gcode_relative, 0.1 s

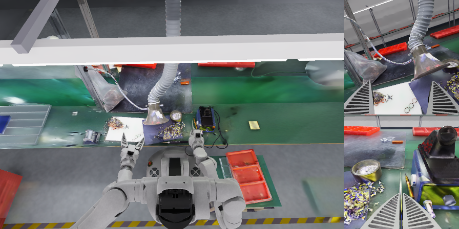R 489 -143 62, 83 3 -56, 3 -100 -1, 3. L 368 263 229, 94 1 -34, -10 -95 -30, 119. Camera -120 -1 1306, 52 1 -86, 0 -100 -2

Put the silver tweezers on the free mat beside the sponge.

T1 G91 G1 X0.0 Y0.0 Z0.0 A0.0 B0.0 C0.0 S1.6
